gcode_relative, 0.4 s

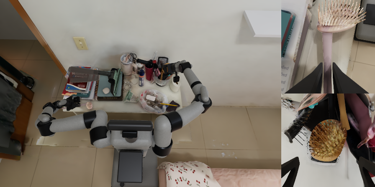R 587 -245 241, 57 27 -78, -36 93 6, 90. L 320 463 51, 24 -51 -83, -96 -23 -13, 15. Camera -176 -39 1235, 47 1 -88, 4 -100 1

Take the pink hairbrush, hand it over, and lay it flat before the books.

T2 G91 G1 X9.5 Y-0.9 Z-15.9 A-0.1 B0.0 C0.0 S0.0
